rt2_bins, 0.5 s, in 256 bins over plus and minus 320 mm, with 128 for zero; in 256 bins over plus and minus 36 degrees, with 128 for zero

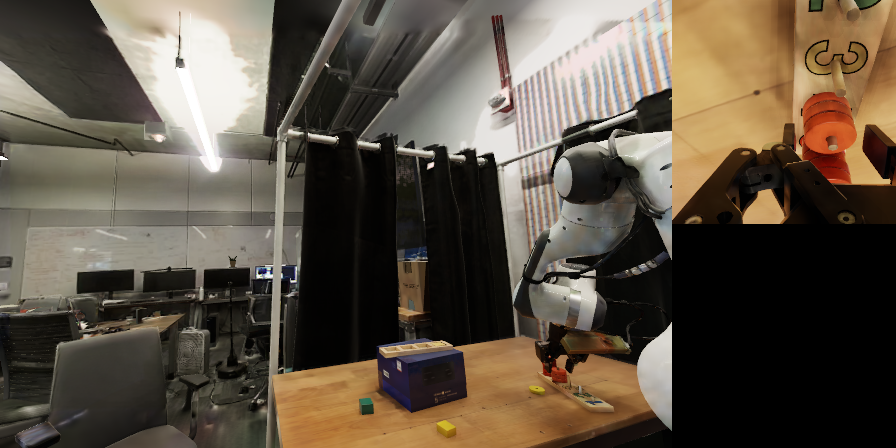R 482 -445 46, 36 -22 -91, 51 86 0, 50. Camera -63 498 392, 91 -40 14, -39 -92 -4

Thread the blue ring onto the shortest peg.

0 128 131 156 128 128 128 97
